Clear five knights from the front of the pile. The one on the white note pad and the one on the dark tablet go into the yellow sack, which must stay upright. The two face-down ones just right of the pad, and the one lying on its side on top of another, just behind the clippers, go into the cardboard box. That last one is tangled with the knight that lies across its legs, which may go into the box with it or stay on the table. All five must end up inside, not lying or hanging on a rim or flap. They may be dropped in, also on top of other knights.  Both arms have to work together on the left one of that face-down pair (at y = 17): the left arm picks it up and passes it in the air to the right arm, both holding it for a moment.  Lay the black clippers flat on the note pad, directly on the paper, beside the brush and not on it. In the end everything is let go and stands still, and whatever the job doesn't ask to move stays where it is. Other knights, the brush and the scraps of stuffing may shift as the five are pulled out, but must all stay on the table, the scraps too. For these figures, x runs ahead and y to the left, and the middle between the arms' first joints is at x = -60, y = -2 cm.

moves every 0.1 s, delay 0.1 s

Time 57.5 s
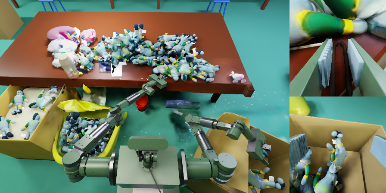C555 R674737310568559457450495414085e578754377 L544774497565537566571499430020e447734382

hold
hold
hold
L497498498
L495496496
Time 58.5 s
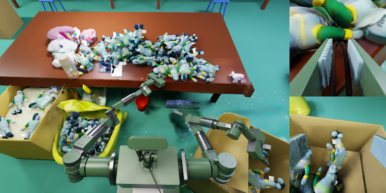C555 R674737310568559457450495414085e578754377 L540767494565537566571499430020e436741384

L474474504
L462477509500497500490
L453481512500495500490e472510501
L446488514500493500490e473517498
L443494515500491499490
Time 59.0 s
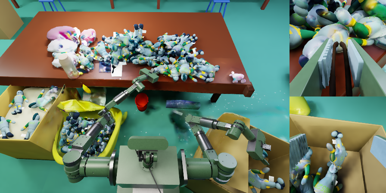C555 R674737310568559457450495414085e578754377 L522755498562538569575499434020e423745386

L441500514500489500490
L439504514500486501490
L439507514500485501490
L440508513500485500490
L440508513500485500490e492521489
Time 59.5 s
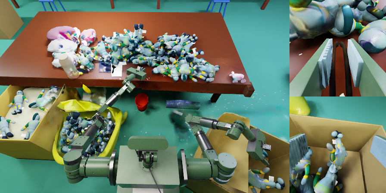C555 R674737310568559457450495414085e578754377 L490756506543538582589498454020e411754383

L440508513500485501490e495518490
L443510513500486500490
L444509515500486500490
L449511518500487500490
L454512520500489500490
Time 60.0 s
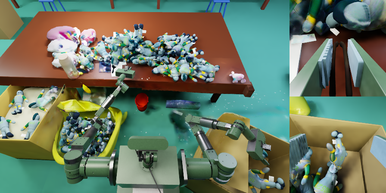C555 R674737310568559457450495414085e578754377 L459760514519537591598498480020e407760379

L458514521500490501490
L462515522500490501490
L468515520500492500490
L475513517501495500490
L482512513500497500490
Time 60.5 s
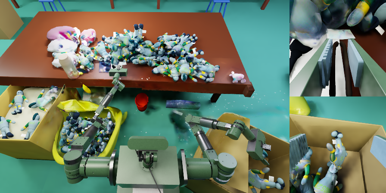C555 R674737310568559457450495414085e578754377 L437768526502537593600499498020e408758381

L489511509500498500490
L494508506
L498506504
L500503502500500500519
L501500500500500500519
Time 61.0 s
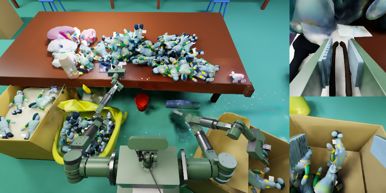C555 R674737310568559457450495414085e578754377 L432773530499537593600499501023e409755382

L500500500500500500511
hold
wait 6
L500494498
L500489495
L500484488
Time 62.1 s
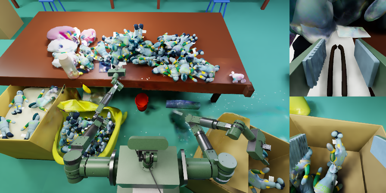C555 R674737310568559457450495414085e578754377 L433771529500537593600498501038e408756381

L498482481
L496480470
L494479461
L492480453
L492480447
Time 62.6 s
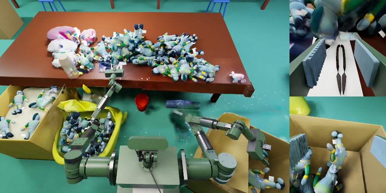C555 R674737310568559457450495414085e578754377 L431759514499537593600498501038e400765376

L492482450
L493484454
L494488463e495515487
L496491472e499511490
L499495485
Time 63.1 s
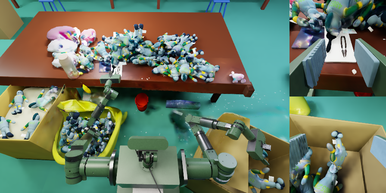C555 R674737310568559457450495414085e578754377 L428750488500537593600498501038e392775367

L499499497
hold
hold
hold
hold
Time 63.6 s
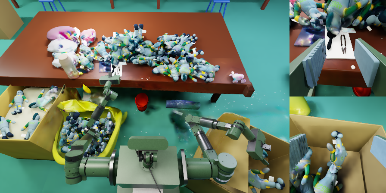C555 R674737310568559457450495414085e578754377 L428749487500537593600498501038e392776366

hold
hold
hold
hold
hold
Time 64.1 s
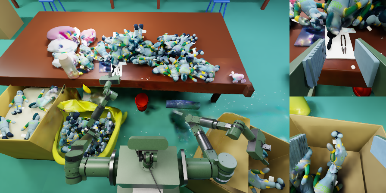C555 R674737310568559457450495414085e578754377 L428749487500537593600498501038e392776366

hold
hold
hold
hold
hold
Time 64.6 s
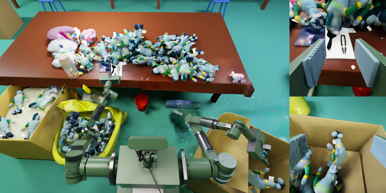C555 R674737310568559457450495414085e578754377 L428749487500537593600498501038e392776366

done
